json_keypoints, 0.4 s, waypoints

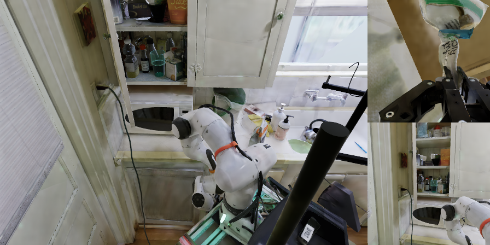R 183 -144 -316, 2 -57 -82, -27 78 -56, 12. Camera -235 494 940, 60 -51 -62, -65 -76 0
{"arm": {"points": [180.0, -75.5, -218.0, 187.2, -156.9, -307.3, 178.5, -131.8, -325.2]}}

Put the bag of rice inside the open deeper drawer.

{"arm": {"points": [154.2, -129.4, -311.3, 171.7, -197.8, -408.9, 163.5, -182.6, -419.0]}}
